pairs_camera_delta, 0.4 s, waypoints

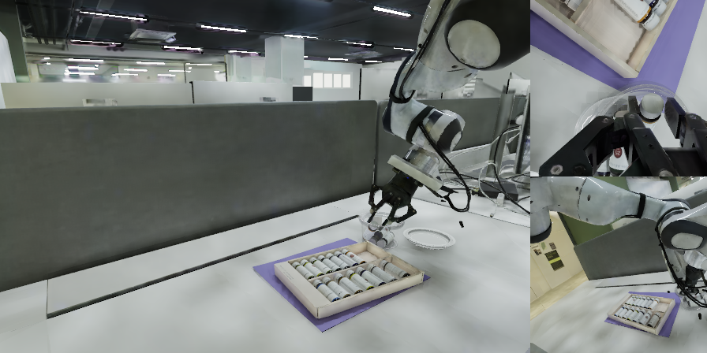R 309 130 855, -55 83 10, -73 -54 41, 26. Camera 404, -2 -97 -23

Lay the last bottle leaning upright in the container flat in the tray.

position x=+1 y=-6 z=+0 rotation rx=+0.2 ry=-0.2 rz=+0.2 grip=+1
